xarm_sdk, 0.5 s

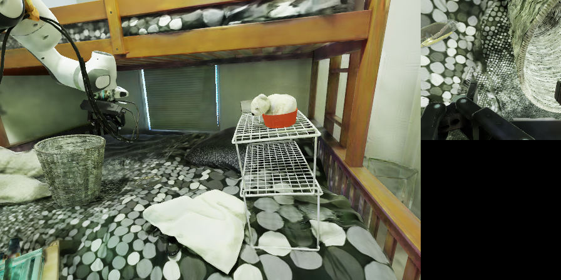R 564 -350 329, 34 9 -94, 43 87 24, 88. Camera -491 -251 553, 82 -50 -29, -54 -84 -6
arm.set_servo_cartesian([564.0, -350.5, 329.3, 165.6, 14.9, 149.8])
arm.set_gripper_position(850)

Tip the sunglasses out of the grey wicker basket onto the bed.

arm.set_servo_cartesian([552.1, -347.6, 336.5, 165.7, 14.0, 150.3])
arm.set_gripper_position(849)
